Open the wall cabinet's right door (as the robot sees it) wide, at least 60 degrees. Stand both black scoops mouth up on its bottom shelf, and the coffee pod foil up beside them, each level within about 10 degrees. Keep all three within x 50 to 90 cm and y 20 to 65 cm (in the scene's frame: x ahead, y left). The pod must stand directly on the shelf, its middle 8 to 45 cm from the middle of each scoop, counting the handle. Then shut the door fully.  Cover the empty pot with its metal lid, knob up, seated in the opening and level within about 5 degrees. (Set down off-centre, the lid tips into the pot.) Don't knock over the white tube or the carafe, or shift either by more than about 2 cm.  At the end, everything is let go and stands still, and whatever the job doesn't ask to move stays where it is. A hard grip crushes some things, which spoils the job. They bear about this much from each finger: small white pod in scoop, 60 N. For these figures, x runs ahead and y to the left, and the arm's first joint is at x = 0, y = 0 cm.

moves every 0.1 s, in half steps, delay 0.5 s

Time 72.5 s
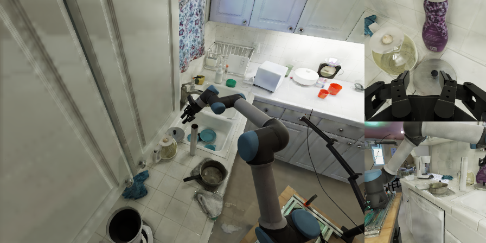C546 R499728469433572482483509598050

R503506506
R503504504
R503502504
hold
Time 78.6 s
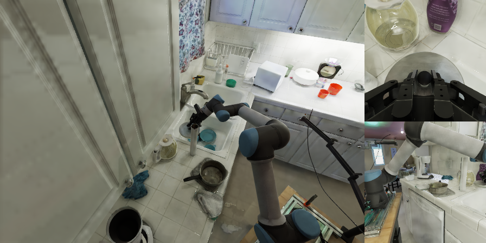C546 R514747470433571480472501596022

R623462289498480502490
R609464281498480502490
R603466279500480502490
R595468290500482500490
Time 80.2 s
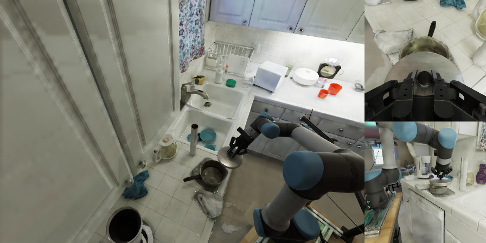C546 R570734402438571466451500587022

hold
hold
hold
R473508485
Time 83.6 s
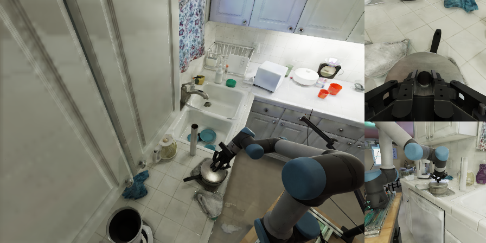C546 R544748387438571466451500587022

R538352520
R532372519
R526392518
R519424513
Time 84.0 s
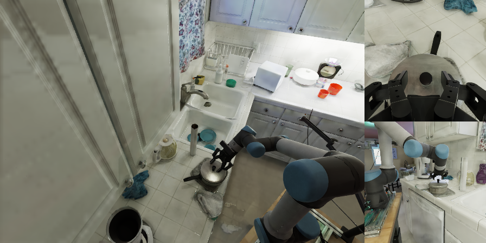C546 R546743387438571465451500587056

R512452510
R507470507
R503482506
R503488504
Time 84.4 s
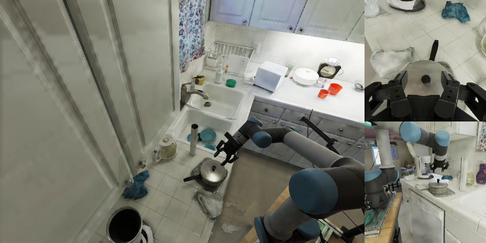C546 R550728389438571465451500587056

R500492502
R500494502
R500496502
hold
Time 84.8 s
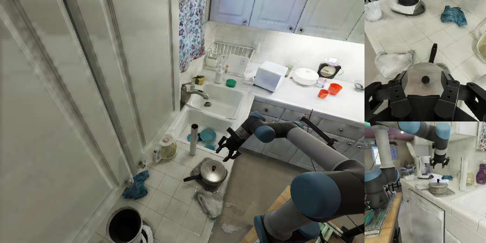C546 R552721390438571465451500587056

hold
hold
hold
hold
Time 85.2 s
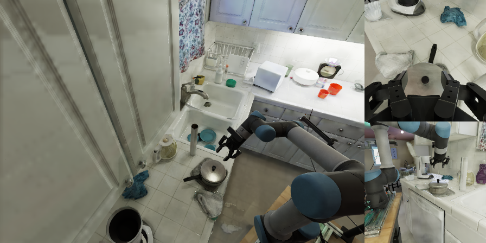C546 R552720391439571466451500587056

hold
hold
hold
hold
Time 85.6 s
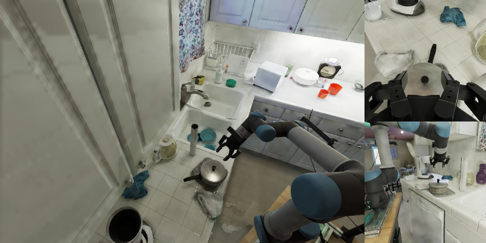C546 R552720391439571466451499587056

hold
hold
hold
hold
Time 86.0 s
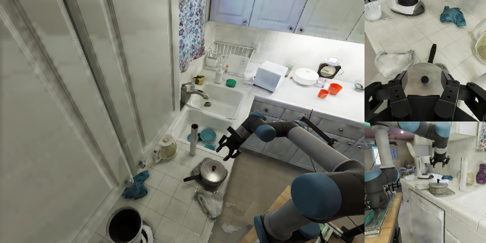C546 R552720391439571466451499587056

hold
hold
hold
hold
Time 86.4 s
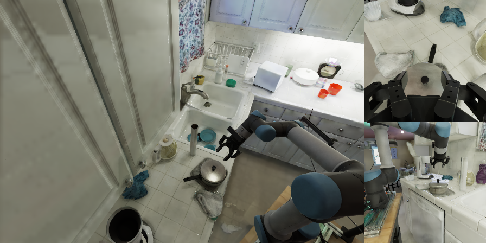C546 R552720391439571466451499587056

done
